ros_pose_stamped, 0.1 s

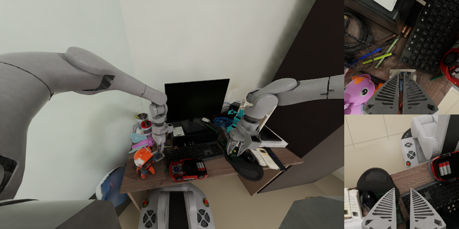R 230 -329 148, 0 0 -100, 20 98 0, 39. L 317 113 57, -4 6 -100, -82 -57 0, 8. Base. Camera -117 25 645, 84 0 -54, -1 -100 -1
right_pose: {position: {x: 0.2303, y: -0.3294, z: 0.1483}, orientation: {x: -0.100, y: -0.995, z: 0.001, w: 0.001}}
right_gripper: {position: 0.0388}
left_pose: {position: {x: 0.3168, y: 0.1129, z: 0.0573}, orientation: {x: -0.887, y: 0.461, z: 0.029, w: 0.016}}
left_gripper: {position: 0.0082}
base: {forward: 0.0000, left: 0.0000, turn_left: 0.000}

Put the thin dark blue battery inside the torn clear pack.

right_pose: {position: {x: 0.2304, y: -0.3295, z: 0.1485}, orientation: {x: -0.100, y: -0.995, z: 0.001, w: 0.001}}
right_gripper: {position: 0.0400}
left_pose: {position: {x: 0.3157, y: 0.1132, z: 0.0551}, orientation: {x: -0.887, y: 0.461, z: 0.029, w: 0.015}}
left_gripper: {position: 0.0000}
